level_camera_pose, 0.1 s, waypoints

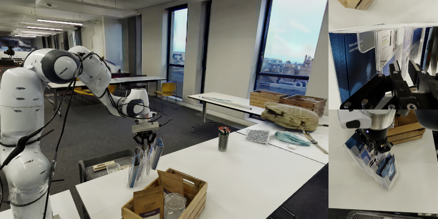R -87 504 1013, 12 99 3, -98 13 -16, 21. Camera 715, 1 26 96, 100 -3 0
R478626503512599503402513484021

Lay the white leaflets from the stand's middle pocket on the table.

R478634502513599502402513484022
